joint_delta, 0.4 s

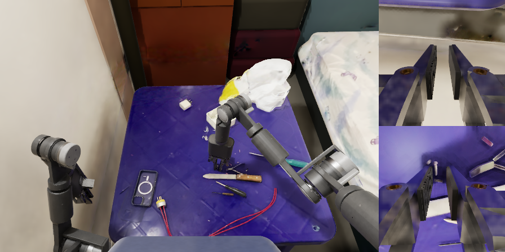R joints -35 95 50 -57 31 104 53, 534 -91 15, -1 0 -100, -27 -96 0, 15. L joints 49 98 -77 -109 -6 151 66, 370 381 96, 0 0 -100, -100 -7 0, 14. Camera 12 -4 957, 62 3 -79, 0 -100 -3

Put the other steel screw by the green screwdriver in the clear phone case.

R514497482514519487506501 L500500500500500500500503
